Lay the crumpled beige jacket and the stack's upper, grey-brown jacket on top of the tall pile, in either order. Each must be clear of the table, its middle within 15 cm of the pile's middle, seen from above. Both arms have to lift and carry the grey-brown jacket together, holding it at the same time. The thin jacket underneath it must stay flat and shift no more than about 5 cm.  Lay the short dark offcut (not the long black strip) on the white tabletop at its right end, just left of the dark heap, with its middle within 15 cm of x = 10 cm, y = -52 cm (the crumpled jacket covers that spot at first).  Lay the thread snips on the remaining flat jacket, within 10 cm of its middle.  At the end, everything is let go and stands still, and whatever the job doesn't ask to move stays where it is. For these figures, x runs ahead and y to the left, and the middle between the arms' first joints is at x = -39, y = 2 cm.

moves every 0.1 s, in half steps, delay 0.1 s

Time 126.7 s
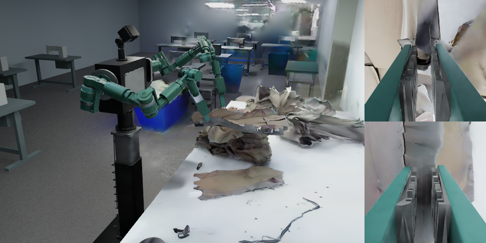C520 R536645654537587532527523406010e469608581 L564646722521596483495519598010e535559801

R500478519501500497491 L503478516
R500476519503498497491 L503478516499502498491
R500480517 L503480514
R500484519502500499491 L505482515500504500491
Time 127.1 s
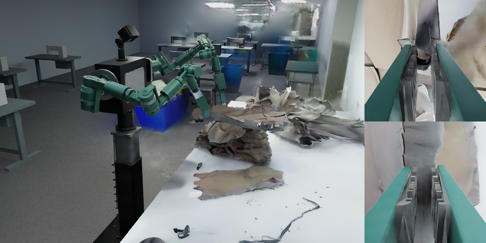C520 R536640658538586534527524407010e470606583 L565642725522596482496519598010e535557805

R500484523 L507484519
R500484523504498499491 L505484521
R500484523 L505482520
R500484523502498499491 L505482520500504500491
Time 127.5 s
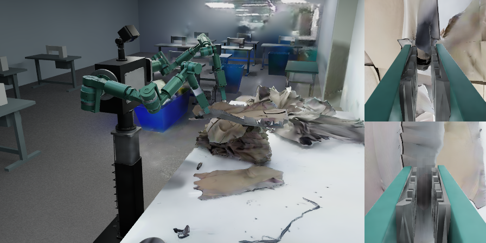C520 R536637663538585535526527407010e471604586 L565638730521596482497519598010e535556810

R500482523502500499491 L505484520
R502484525504500499491 L505484521
R502486523 L505484520
R500488523502498499491 L505486520500504500491
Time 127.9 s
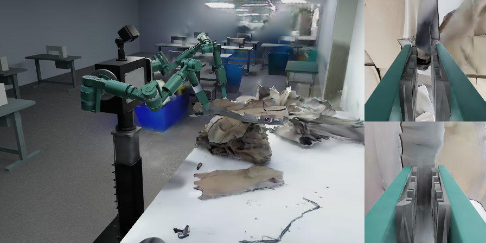C520 R536634668538585537526529408010e473603590 L566635734521596482498519598010e535555814

R500488525504498499491 L505488521
R501488527 L508488523
R499490526501498497491 L508488523
R499488528503498497491 L505488521500504500491
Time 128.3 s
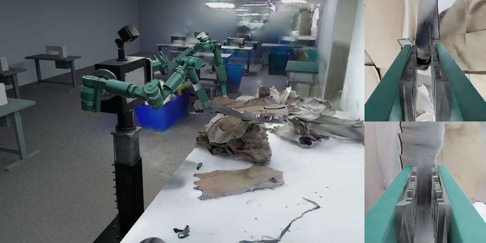C520 R536631673539584539525531408010e474602593 L567632739520596482500519598010e535555819

R500490525 L505488521
R500490525502498499491 L508488523
R500490525504498499491 L507490521499504498491
R499490526 L505492521
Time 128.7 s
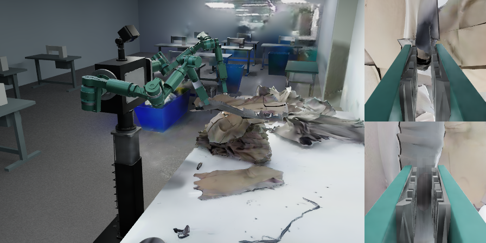C520 R536629679539582541525534409010e475601596 L569630744520596481502519598010e535555824

R499490528502498499491 L508490523500504500491
R501490527504498499491 L508490523
R501490527 L506490523
R499490528501498497491 L506490523500504500491
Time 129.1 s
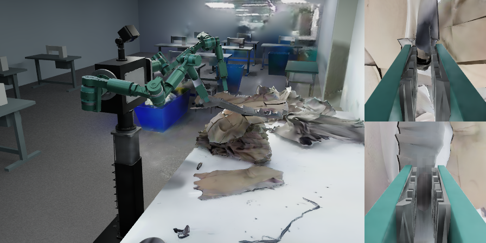C520 R536627684540581543525536410010e476601600 L570628748519596481503519598010e535555829

R499490528504498499491 L508490523
R499492528 L508492523
R499492526501498497491 L505492521500504500491
R499492526503498497491 L506492523
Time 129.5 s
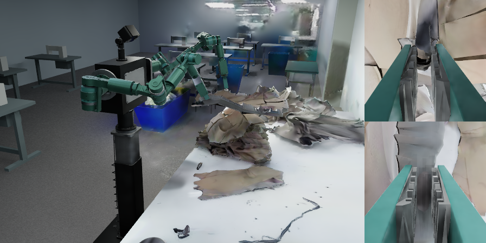C520 R537625690541579545524539411010e477600604 L571626753518596480505519598010e535556833

R499492528 L509492525499504498491
R501492527502498499491 L508492523
R499492528504498499491 L506492523
R499494528 L506492523500504500491
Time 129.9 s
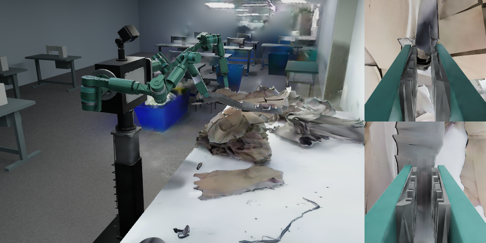C520 R537623696541578547524541412010e478600608 L573625758519596480506520598010e535557838

R499494528504498499491 L508492523
R500492530 L508492523500504500491
R501492527501496497491 L508492523
R499494528503496497491 L506494523
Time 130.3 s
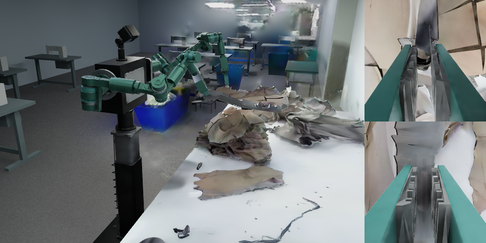C520 R537622702541576549523544413010e478600611 L574623763518596479508520598010e535558842

R499494528 L506494523502504499491
R499494528502498499491 L508494523
R497496529504498499491 L508494523
R497496529 L508494523499504498491
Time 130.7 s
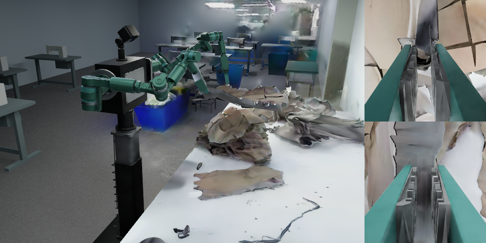C520 R537620707542575552523546414010e478599615 L575622768517596480510519598010e534559846

R499494528504496499491 L509494525
R499494528 L507494525
R499496528502496499491 L506496523500504500491
R497498529504496499491 L507496521
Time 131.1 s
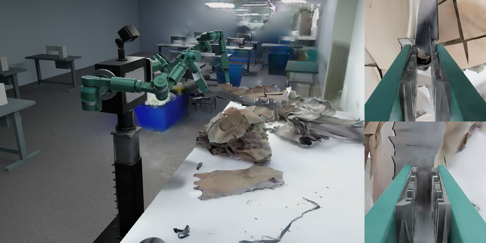C520 R538620713541573554522549416010e479599619 L576621774517596479512519597010e534561850

R497498529 L508496523
R499498528501498497491 L508496523499504498491
R498496530504498499491 L508496523
R497498529 L508496523
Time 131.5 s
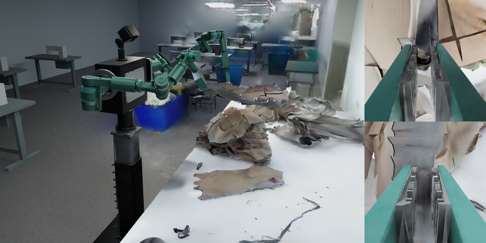C520 R538618719542571556522552418010e479600623 L578620778517596479513519597010e533562853

R497498529503496497491 L508496523500504500491
R498496530504496499491 L508496523
R499498528502496499491 L506498523
R497498529503496497491 L508498523500504500491
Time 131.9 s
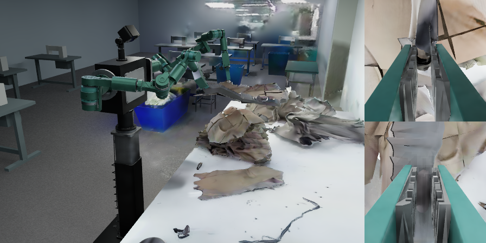C520 R538618725542569559521555419010e479600627 L579620784516596478514519597010e533564857

R497500529503496497491 L508498523
R497500529504496499491 L507500521
R497500529 L508498523499502498491
R497500529502496499491 L508498523
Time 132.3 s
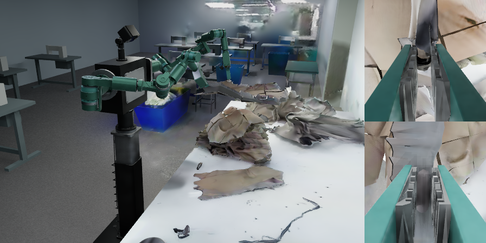C520 R538617731542567561522558421010e478600630 L580620789515596478516519597010e532566860

R498500530504496499491 L508498523499504498491
R498500530503496497491 L508498523
R497500529503496497491 L507500521
R497502529504496499491 L507500521502504499491
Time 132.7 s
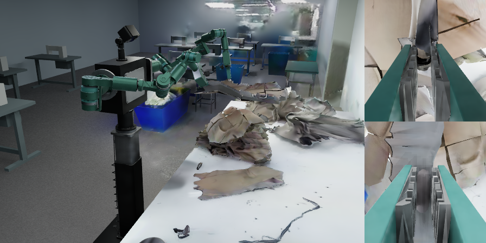C520 R539616737542564564522562424010e478601635 L581620794515596478518519596010e532568863

R497502529e498494513 L508500523
R495502529502496499491e498492511 L508500523
R495500529504496499491 L508500523
R496500531503494497491 L508500523499504498491
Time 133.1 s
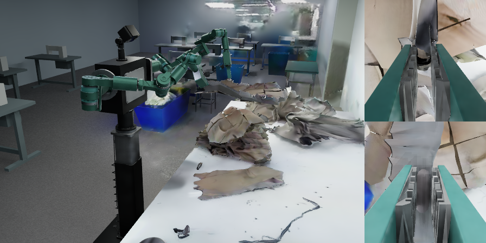C520 R539617743541562567521565427010e477601638 L582620799515596478519519596010e531570866

R496502531503494497491 L508500523
R495502529504496499491 L509502525
R497502527 L510500522
R497504529503496497491 L509502520500502500491
